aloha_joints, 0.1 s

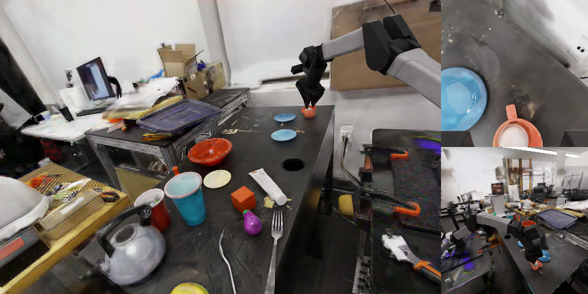R joints -44 153 139 -43 0 0, 434 -419 56, 39 -38 -84, -70 -72 0, 28. Camera 229 544 439, 55 -69 -47, -83 -51 -22
[-0.766, 2.671, 2.418, -0.745, 0.004, 0.001, 0.37]

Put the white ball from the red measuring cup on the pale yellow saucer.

[-0.768, 2.692, 2.423, -0.728, 0.006, -0.001, 0.37]
